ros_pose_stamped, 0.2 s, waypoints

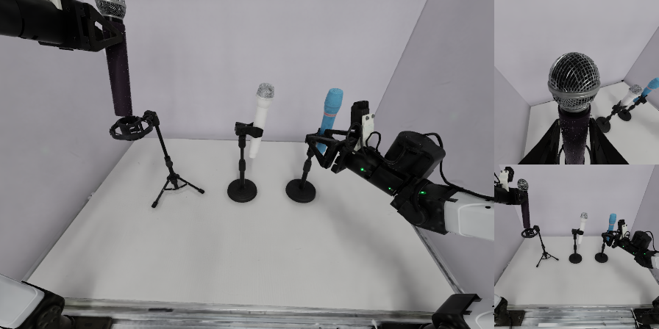R 344 -172 310, 78 62 4, -62 77 14, 73. L 379 285 511, 89 -33 -32, -34 -94 2, 40. Camera -90 6 592, 76 0 -65, 2 -100 1
right_pose: {position: {x: 0.3436, y: -0.1717, z: 0.3098}, orientation: {x: -0.183, y: 0.668, z: 0.284, w: 0.663}}
right_gripper: {position: 0.0733}
left_pose: {position: {x: 0.3788, y: 0.2847, z: 0.5115}, orientation: {x: 0.801, y: -0.134, z: 0.573, w: 0.110}}
left_gripper: {position: 0.0400}

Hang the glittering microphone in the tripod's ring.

right_pose: {position: {x: 0.3436, y: -0.1717, z: 0.3095}, orientation: {x: -0.183, y: 0.669, z: 0.284, w: 0.663}}
right_gripper: {position: 0.0719}
left_pose: {position: {x: 0.3763, y: 0.2848, z: 0.5110}, orientation: {x: 0.788, y: -0.133, z: 0.591, w: 0.112}}
left_gripper: {position: 0.0000}
